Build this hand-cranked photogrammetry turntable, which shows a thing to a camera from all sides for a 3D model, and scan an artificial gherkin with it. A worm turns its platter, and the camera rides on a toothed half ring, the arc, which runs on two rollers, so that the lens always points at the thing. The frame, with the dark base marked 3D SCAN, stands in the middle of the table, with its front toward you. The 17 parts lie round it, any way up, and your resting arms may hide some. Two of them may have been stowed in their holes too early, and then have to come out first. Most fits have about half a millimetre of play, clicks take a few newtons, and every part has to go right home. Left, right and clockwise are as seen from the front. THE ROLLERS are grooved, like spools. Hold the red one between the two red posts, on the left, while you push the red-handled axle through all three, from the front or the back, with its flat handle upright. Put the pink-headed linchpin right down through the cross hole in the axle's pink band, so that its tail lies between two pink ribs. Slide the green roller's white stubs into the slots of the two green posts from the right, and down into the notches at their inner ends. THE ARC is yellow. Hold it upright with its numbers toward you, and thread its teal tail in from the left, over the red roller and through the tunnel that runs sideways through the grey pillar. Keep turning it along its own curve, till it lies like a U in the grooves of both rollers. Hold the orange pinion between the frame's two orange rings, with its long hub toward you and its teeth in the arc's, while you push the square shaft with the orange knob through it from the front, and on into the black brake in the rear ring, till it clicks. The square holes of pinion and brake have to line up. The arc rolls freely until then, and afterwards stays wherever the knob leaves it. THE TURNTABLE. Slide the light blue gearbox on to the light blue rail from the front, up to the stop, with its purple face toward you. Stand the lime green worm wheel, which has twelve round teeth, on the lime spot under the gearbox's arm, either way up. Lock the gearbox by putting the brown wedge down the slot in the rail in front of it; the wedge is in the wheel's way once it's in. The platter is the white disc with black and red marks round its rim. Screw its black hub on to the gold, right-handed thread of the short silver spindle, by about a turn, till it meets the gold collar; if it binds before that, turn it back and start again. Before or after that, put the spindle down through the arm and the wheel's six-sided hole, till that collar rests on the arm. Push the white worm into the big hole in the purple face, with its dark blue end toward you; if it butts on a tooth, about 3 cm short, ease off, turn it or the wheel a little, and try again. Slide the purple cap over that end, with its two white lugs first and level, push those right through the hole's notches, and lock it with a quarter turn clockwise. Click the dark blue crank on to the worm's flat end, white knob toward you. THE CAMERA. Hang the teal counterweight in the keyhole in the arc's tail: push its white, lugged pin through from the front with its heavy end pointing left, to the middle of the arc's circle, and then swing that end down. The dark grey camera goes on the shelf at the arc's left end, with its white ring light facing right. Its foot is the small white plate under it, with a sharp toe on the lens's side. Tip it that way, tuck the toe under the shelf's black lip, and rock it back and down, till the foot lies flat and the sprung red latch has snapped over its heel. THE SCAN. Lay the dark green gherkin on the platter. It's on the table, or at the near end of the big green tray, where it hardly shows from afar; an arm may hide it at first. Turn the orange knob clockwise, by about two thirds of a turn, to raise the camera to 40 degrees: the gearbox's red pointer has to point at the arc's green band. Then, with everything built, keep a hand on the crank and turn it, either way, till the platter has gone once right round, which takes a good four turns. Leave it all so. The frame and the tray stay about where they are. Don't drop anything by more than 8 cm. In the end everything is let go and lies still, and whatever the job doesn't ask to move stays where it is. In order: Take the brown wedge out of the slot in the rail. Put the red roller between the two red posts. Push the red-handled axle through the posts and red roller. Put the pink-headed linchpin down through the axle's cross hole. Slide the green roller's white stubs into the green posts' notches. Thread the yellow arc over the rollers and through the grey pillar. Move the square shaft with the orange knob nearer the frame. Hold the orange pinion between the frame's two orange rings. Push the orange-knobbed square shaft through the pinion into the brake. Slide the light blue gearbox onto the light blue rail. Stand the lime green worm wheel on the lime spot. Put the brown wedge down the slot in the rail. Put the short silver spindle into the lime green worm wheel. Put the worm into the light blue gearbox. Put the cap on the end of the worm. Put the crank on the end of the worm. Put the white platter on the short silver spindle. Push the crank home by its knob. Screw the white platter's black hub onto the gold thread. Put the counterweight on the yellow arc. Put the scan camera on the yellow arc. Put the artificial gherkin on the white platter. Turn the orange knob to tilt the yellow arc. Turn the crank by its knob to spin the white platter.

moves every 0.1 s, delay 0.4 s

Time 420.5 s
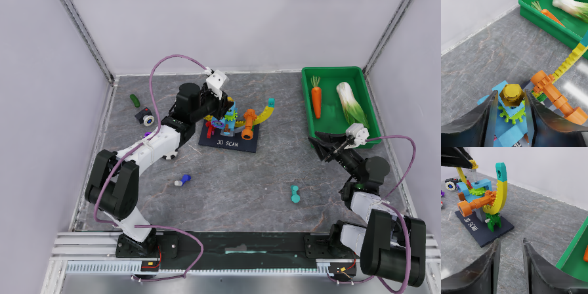C561 R564686363437485576577500564025 L501684398570523568570499429031

hold
hold
hold
L500501500
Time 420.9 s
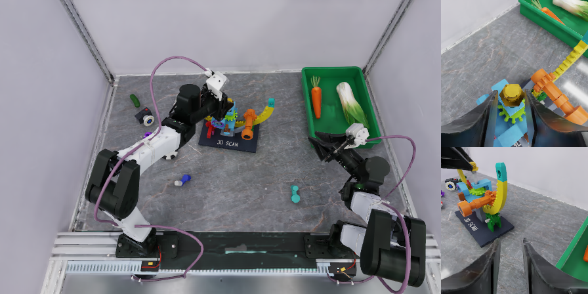C561 R564686363437485576577500564025 L501686398570523568570499429031

L500502500
L500504500
L500505500
L500505500
L500505501
L500505501
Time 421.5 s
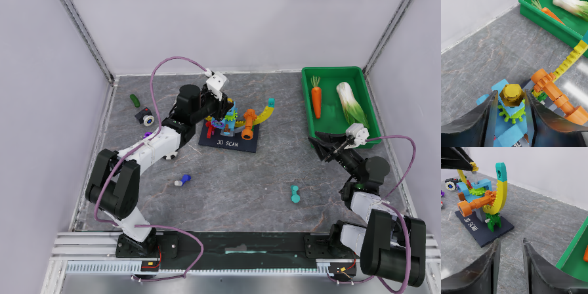C561 R564686363437485576577500564025 L501686398570523568570499429031

L500506501
L500507500
L500507500
L500506500
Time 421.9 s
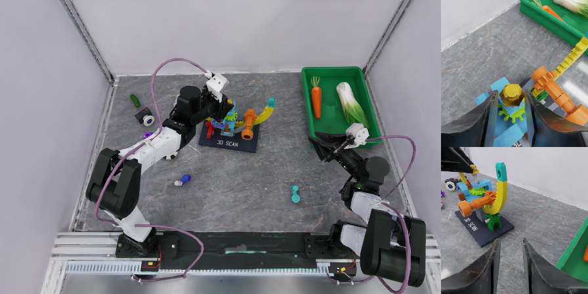C561 R564686363437485576577500564025 L501688398570523568570499429031

L500507500
L500507500
L500507500
L500507500
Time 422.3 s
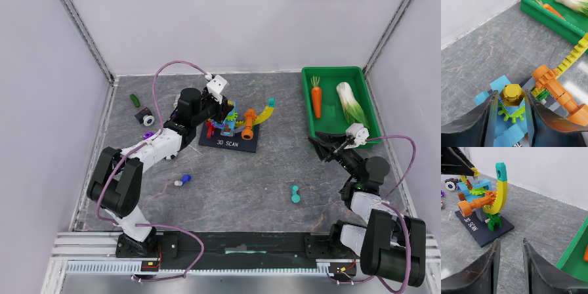C561 R564686363437485576577500564025 L501690398570523568570499429031

L500507500
L500507500
L500507500
L500507500
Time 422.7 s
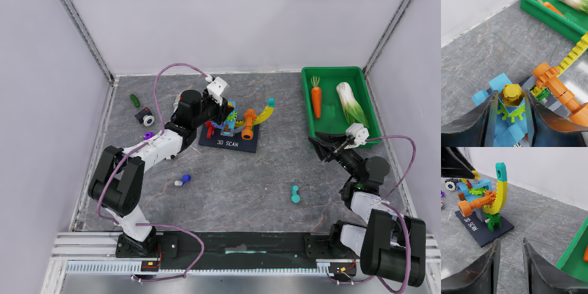C561 R564686363437485576577500564025 L501692398570523568570499429031

L500507500
L500507500
L499508500
L500508500
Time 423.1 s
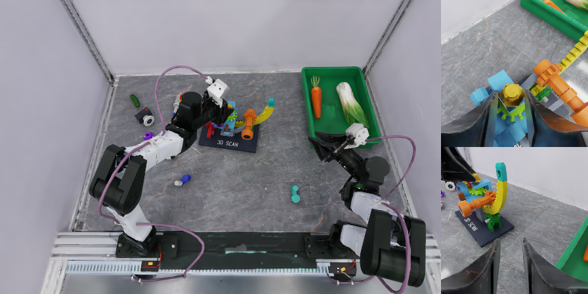C561 R564686363437485576577500564025 L501694398569523568570499429031

L499508500
L499507499
L499507499
L499505500
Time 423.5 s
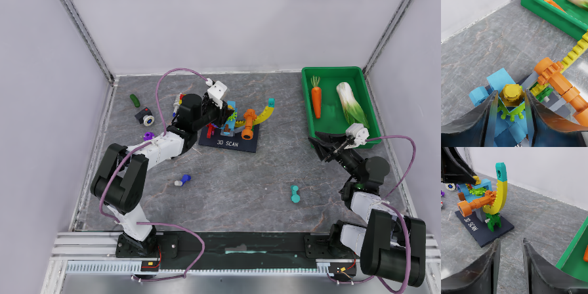C561 R564686363437485576577500564025 L501695398570522568570500429031

L499505500
L500506500
L499506500
L499505500
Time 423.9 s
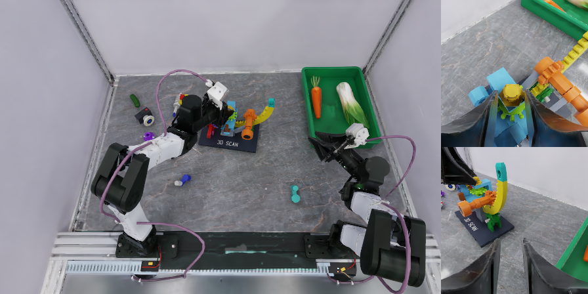C561 R564686363437485576577500564025 L501696398570522568570500429031

L499505500
L500505499
L500505499
L500505499
L500508499497501502490
L499511498496501502490
L500511498496501502490
L500514497496501503490
L500517496495501503490
L500517497495501503490
L499520497494501504490
L498523496493501504490
L498523496493501504490
L498526495492501504490
L499529494492501505490
L499529494492501505490
L500500500500500500490
L500500500
L500500499
hold
L499501500500500500514
L498501500500500500512
L499501500500500500511
L499497499
L500492499
L500492499
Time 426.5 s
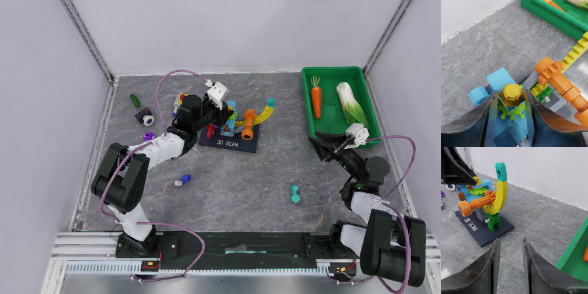C561 R564686363437485576577500564025 L501697398570522568570499429041

L500492499
L500492499
L500493499
L500493499
L500493499
L500493500
L500494500
L500497500
hold
